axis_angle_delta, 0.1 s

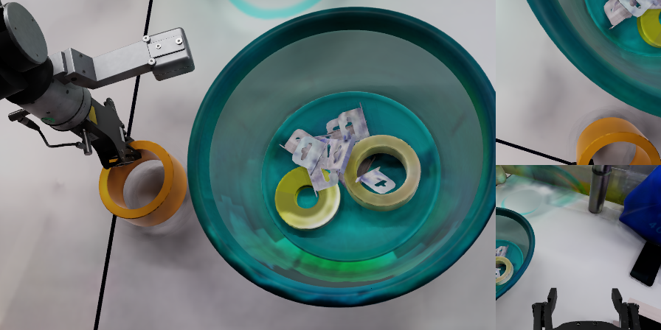R 365 -421 250, 75 30 -59, 39 -92 1, 70. L 406 191 65, 0 -1 -100, -92 -39 0, 12. Camera 172 -189 724, 29 30 -91, 10 -95 -28

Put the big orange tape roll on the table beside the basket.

left position: 0.0 0.1 -1.0; rotation: -0.47 0.88 0.03 0.1; gripper: 0.0
